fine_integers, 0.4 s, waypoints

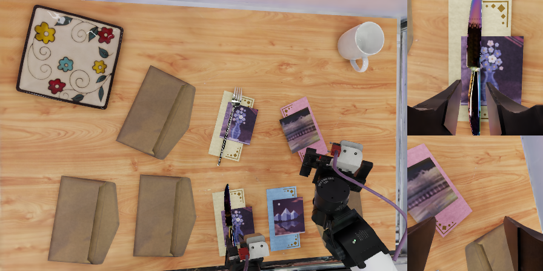R 379 -255 138, 73 -45 -51, -21 -87 45, 86. L 159 -32 48, 71 9 -70, 14 -99 1, 31. Camera 448 204 857, -2 -18 -98, 1 -98 18
37852,-25512,13796,23581,105,11342,8580,15854,-3195,4767,-28468,-1979,-11964,3116

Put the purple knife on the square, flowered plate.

37852,-25512,13796,23581,106,11342,8580,15592,-3441,2315,-28536,-1851,-11938,3109
